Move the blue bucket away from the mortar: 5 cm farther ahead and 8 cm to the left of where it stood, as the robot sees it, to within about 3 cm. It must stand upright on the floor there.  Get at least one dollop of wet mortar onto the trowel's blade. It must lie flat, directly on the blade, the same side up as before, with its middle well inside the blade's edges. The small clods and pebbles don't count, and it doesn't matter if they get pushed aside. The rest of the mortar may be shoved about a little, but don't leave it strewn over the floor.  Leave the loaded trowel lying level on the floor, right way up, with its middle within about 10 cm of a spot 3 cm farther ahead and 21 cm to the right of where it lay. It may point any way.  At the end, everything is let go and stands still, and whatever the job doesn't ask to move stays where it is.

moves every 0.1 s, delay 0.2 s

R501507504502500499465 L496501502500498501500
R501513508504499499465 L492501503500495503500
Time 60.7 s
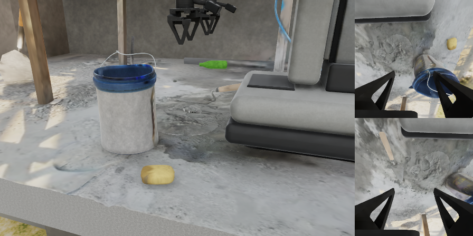C521 R533521557501600500471501404089e608464593 L506522479503600503466504406089e542465402

R505531517507499496479 L482502507499489506500
R508544523510498494500e494506497 L475503511500486508500e495494507
R510552526512498493500e491508496 L471503515500484510500e493494510
R506549527512498494500 L467501513499482511500
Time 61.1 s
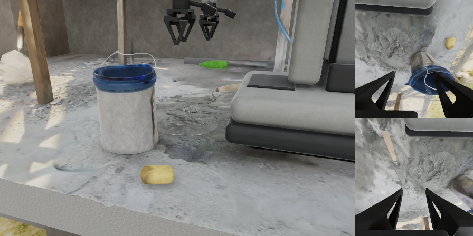C521 R536534562507599508472510405054e607468593 L500524481496600502479501402089e541465404

R502547528512498495500 L465500515500482511500
R508553527512498493500 L468504514499482510500
R511556525512497492500e485521491 L469508511498482510471e489505517
R508554526512497493500e482518490 L471510511498482509471e489502518
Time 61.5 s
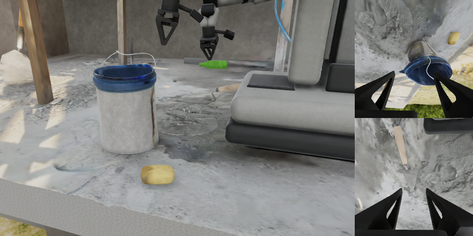C521 R541558575518594528477531408054e602476590 L484525487477597496509498400083e537467409

R504547525511498495500 L466507510499482510484
R499542524510498496500 L462502511500482512500
R501533514506498496500 L467508508499482510500
R502524507504499497500e487507492 L470512507499482509500e489506526
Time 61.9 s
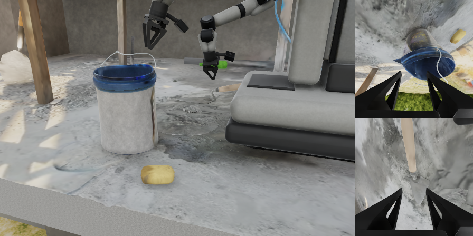C521 R545577586526587542483547414054e597485586 L469527490464592487535501406059e533471417

R496508503e489494496 L473514507499483508500e489503528
R491497504502500502500 L471508508499485509500
R491494504 L476499510500489508500
R495497503 L487502508500493504500
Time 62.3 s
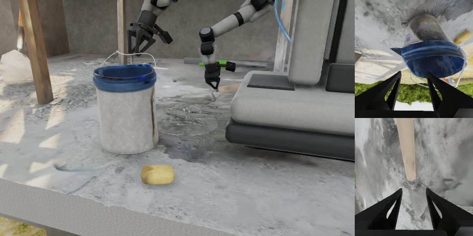C521 R546582586528585544486549414054e594488584 L458532491458588477555504416059e530474425

R496498502 L495502502500496501500e497494509
R496498502e497494500 Le498491503
R497498502e497494500 L500498501
R497498502 L498497500
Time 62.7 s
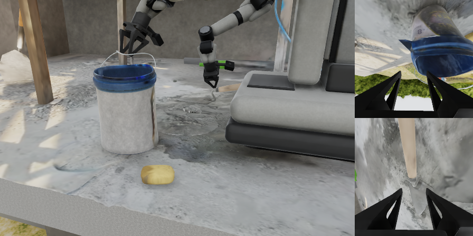C521 R545582587528585544485549414054e593487584 L455533494456586474559506419059e528475431

hold
hold
hold
hold
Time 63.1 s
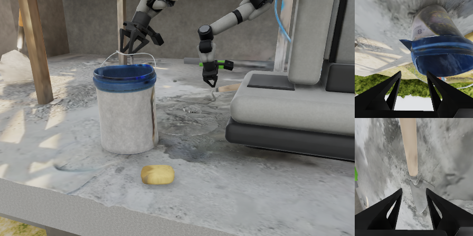C521 R545581587527585545485550414054e593486584 L455533494456586474559506420059e528474431

R502504502 L497505498
R502508504 L494510496
R505517509 L489520492500499500500
R508524511 L487530491500499499500e499507509
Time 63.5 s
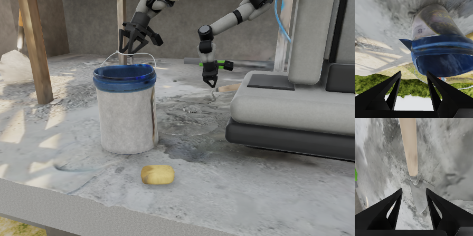C521 R544582589527585545485550415054e593487584 L453534492456586474560507420059e528475432

R511527513 L486536491500499499500e498509512
R510527511 L487535491500499499500
R506521507 L491525497
R504514504 L495518498
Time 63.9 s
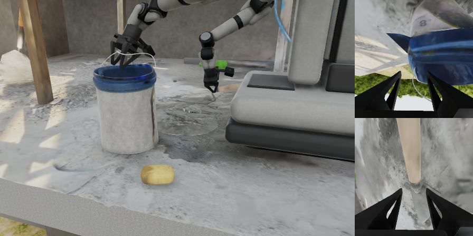C521 R548593595527585546484551415054e593492582 L446547487457586473563507422059e528478435

R501506500499500500460 L497508501500501500460
R500501500499500501460 L499502502500500500460
R500500500499500500460 L500499503500500500460
R501500502500501500476 L500499502500501500476
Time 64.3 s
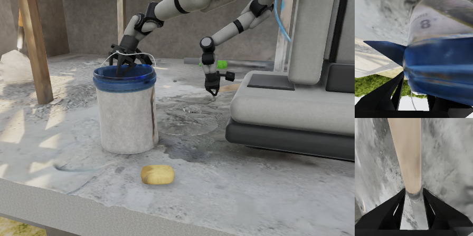C521 R549596595527585545485549414024e593494581 L445551486458587473563507423025e528480437

R499500500500500500480 L501500499499500499484
R499500500500500500480 L501500499499500499485
R499500500500500500480 L501500499499500499485
R500496501 L501499498
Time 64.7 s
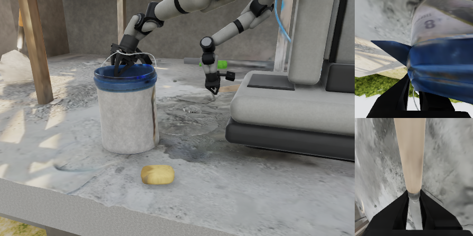C521 R549596595527585544485549414021e593494581 L445551487457587474563508422017e528480437

R500492503501499501490 L501498499
R501484507501496500490 L501490499
R501476511501494500490 L501482499
R497477516501490500490 L498472499
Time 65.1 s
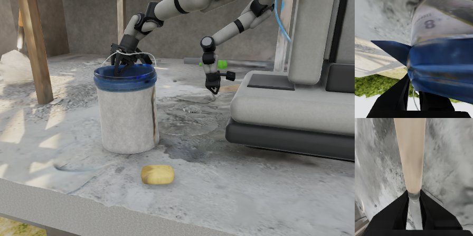C521 R549593596525585546487550414021e594492582 L446551487459587473563506422017e528480436

R495482518500486499490 L492463500500502503490
R494491520501482498490 L481461497501504505490
R493495521501480499490 L473463493501506506490
R493497520501478499490 L466471487502507505490
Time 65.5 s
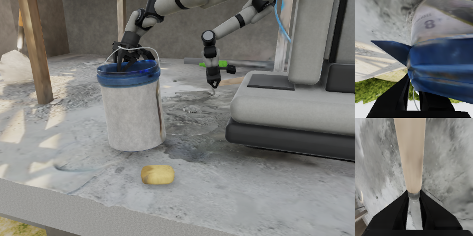C521 R547588603515585550506550414021e596489584 L447546485461588474560502420017e527477434

R496498519501478498490 L462477482502508505490
R496497520501479498490e494477502 L462479481502508505490
R491494523501479499490e480461497 L464478484501508506490
R487489529502480500490 L470476492501506506490
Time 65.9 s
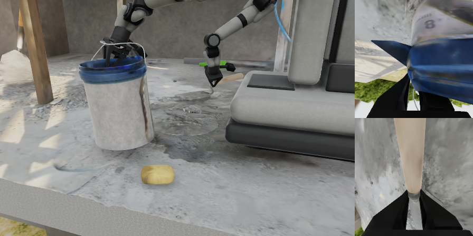C521 R547591608502586551535548419021e594483584 L437545476459589479550502413017e527474434

R479484531503480502490 L475474499502505506490
R476485527503479502490 L482475507503503506490
R478489522502478501490 L486476508502501506490
R484492520501478500490 L487476506502500505490
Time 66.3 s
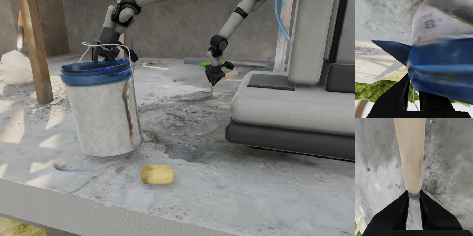C521 R543589619487585551557549434021e587473581 L433545474458589481545503411016e526473435

R486492522502479500490 L487477506502500505490
R486492523502480500490 L487476503501500505490
R487493521502481500490 L487476503501500506490
R490494515501486500490 L488479503501500505490
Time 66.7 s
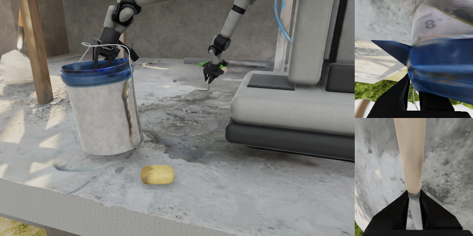C521 R539588627472585545574549454021e582471577 L432543475457588482545504411016e526473436

R493495511501491500490 L493487502501500503490
R496496506501496500490 L498497502
R500497504 L501503501
R501498503 L501503501
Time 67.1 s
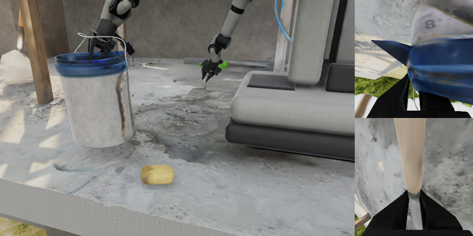C521 R537587629467585542579549463021e580471575 L429538475454587482545506411016e526471436

R501498504 L501502500
R501498504
R501498504
R501497504
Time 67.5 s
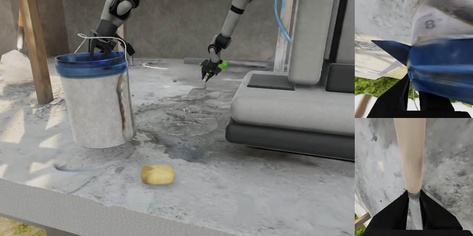C521 R537587629467585542579549463021e580472575 L430539475454587483545506411016e526472436

R500497503
R499498502
hold
hold
hold
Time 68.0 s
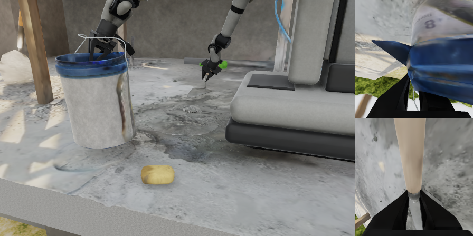C521 R537587630467584543579549463021e580472575 L430539475454587483545506411016e526472436

hold
R500503499501499500490 L500503500
R500506497 L500507500
R501513492502497499490 L500514501
R501517487503496499490 L501521500
R500515479503496499490 L501522499
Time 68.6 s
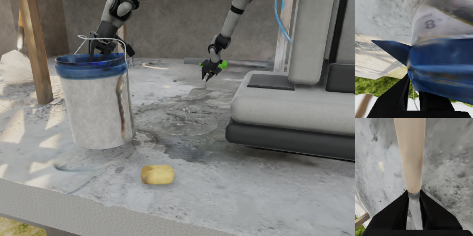C521 R537589629467584543580549465021e580472574 L429541475453587482544506411016e526473437

R500510472502497499490 L501520500500500500490
R500505466500497500490 L499514500
R499502465499497501490 L498509500
R500501466499497500490 L498504500
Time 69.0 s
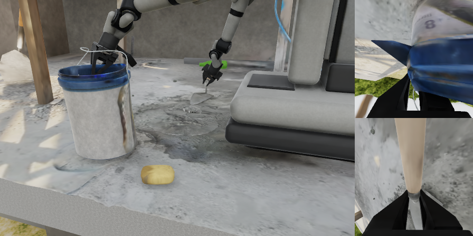C521 R537592620466583545582549471021e578473573 L430549476453587482543505410016e526476439

R499499467500497500490 L498502500
R498499465500497501490 L499500499500499500540
R498501463499497501490 L499500499501499500540
R499501464500497501490 L500502500501499499533
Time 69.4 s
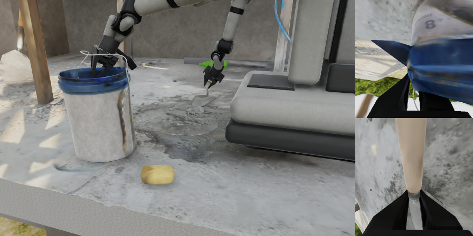C521 R538592608465583543584549474021e577469572 L430550476453586482543505410022e526476440

R498500466 L504508501501499498512
R496501464499498500490 L509516501500500497500
R493501463 L508516497500500497500
R488501462 L506509498
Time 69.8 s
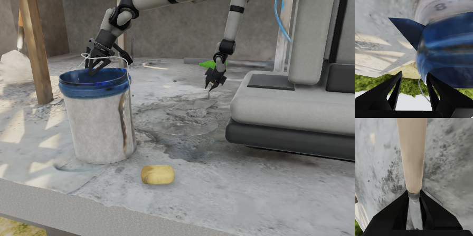C521 R538593596464583543585548478021e575467571 L428547476451585482544507411054e525476440

R486501463 L503502500
R486501464498499502490 L506492501
R488502463 L509484503
R489503462 L513474503
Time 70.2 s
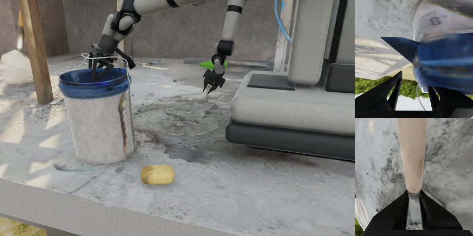C521 R533593582463583542584549478021e571468567 L431548477453587484544507410054e526475437

R487503461 L514466502
R487503460 L515464502
R489503460 L515467501
R491503466497500501490 L511477499
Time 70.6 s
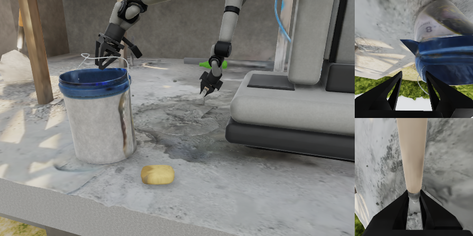C521 R529593573463583543584549478021e568470564 L436538480452587484543507410054e527471431

R493503472497499501490 L508485498
R501502497 L505493498
R507501515498500501490 L503499498
R515500532497500501490 L501500498
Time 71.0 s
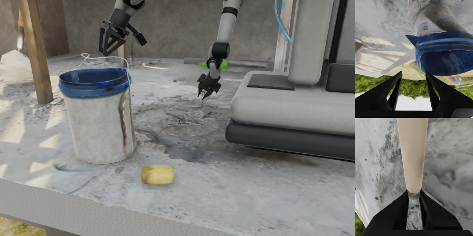C521 R527593565463583541584549478021e567471563 L439531480452586484544507410054e528467427

R518497546 L501500498
R517490544498501501490e514481516 L501501498
R513484535495500502490e514477514 L501501498
R505482522495500503490
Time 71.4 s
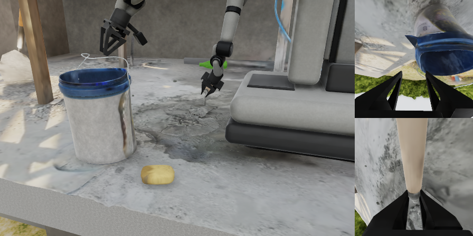C521 R533593580462584538584549476021e572467568 L439531480452586483544507410054e528467427

R503485512496500502490
R502493502
R501499497
R501501496
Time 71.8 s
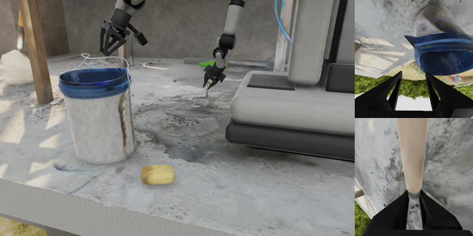C521 R535587587460585535582550473021e575461571 L440531480452586483544506410054e528467427

R501501496
R501501496
R501501496
R500501497
R500500499
hold
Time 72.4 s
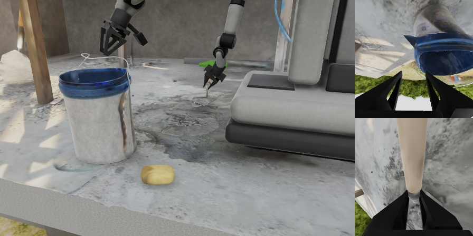C521 R535587586460585534582550473021e576461572 L440531480452586483544506410054e528467427

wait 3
R503501508500502500490
R506501516500505500490
R514502534500509499490
R517502550501513500490
R520501560502515500490
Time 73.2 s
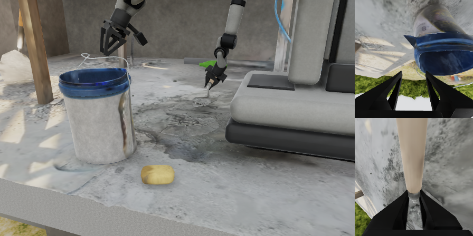C521 R539588593462586535581549468021e578462574 L440531480452586483544506410054e528467427

R522502560501516500490
R521503557500516500490
R521503558501517500490
R521502558501516499490
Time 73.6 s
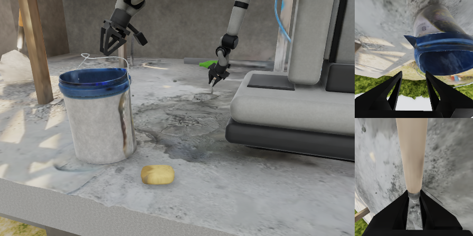C521 R547589617471585543573549453021e583466577 L440531480452586483544506410054e528467427

R522503557500516499490
R522503556500516500490
R522504554501515500490
R518507540501512500490
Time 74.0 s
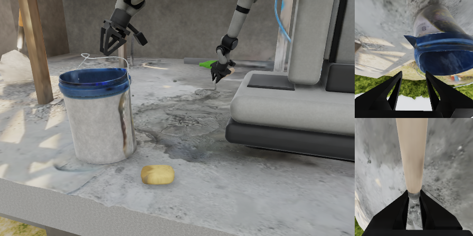C521 R554590637480585548564549441021e585473578 L440531480452586483544506410054e528467427

R513509526500508500490
R503514507498504500490
R498515499
R497512497
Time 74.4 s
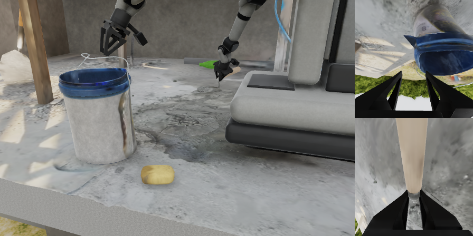C521 R560593649486585551556549434021e586483577 L440531480452586483544506410054e528467427

R499508499
R499503501501500501535
R500501500501500501535
R499501499500501500529
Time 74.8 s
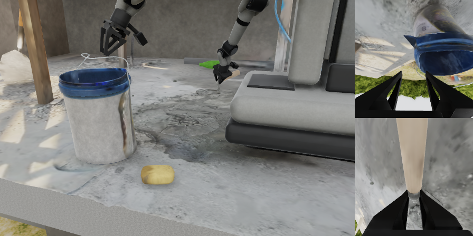C521 R559595649486585551556549433025e585487575 L440531480452586483544506410054e528467427

R500502499500501500509
R501499497
R501495495
R504481490
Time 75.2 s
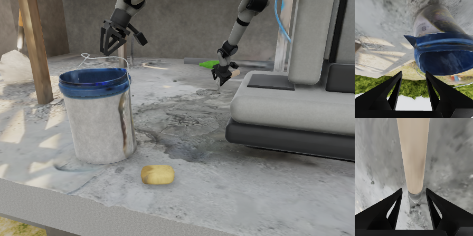C521 R558596648485585551556549434054e586483576 L440531480452586483544506410054e528467427

R507468488
R507458487
R505456486
R505467489
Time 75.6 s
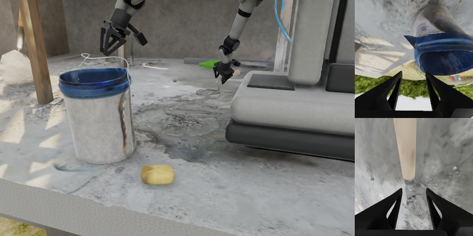C521 R560587641485585550557549434054e588471580 L440531480452586483544506410054e528467427

R503478494
R503490499
R505497500e506497503
R505501501e505501503
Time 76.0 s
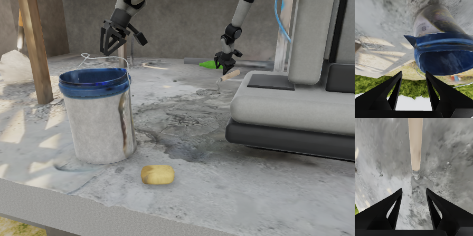C521 R560576638484584551556550434054e591458582 L440531480452586483544506410054e528467427

R504501501
R504502500
R502502499
R501502499
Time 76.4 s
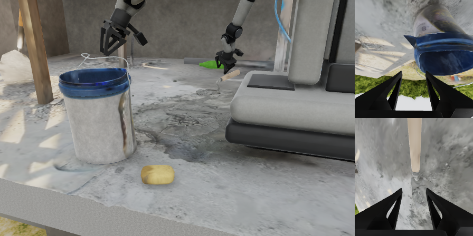C521 R561576638485584552555550434054e593458583 L440531480452586483544506410054e528467427

hold
hold
hold
hold
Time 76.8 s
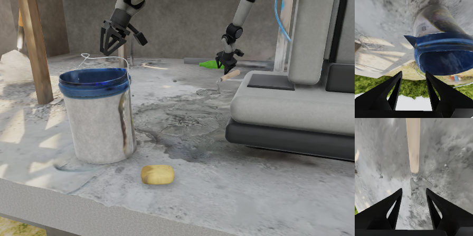C521 R562576638486584552555550433054e593458583 L440531480452586483544506410054e528467427

hold
hold
hold
hold
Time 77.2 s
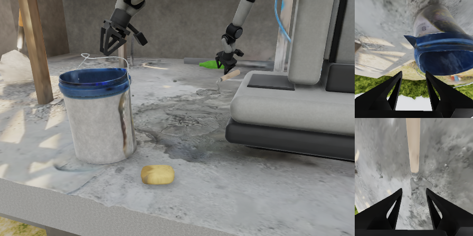C521 R562576638486584552555550433054e593458583 L440531480452586483544506410054e528467427

hold
hold
hold
hold
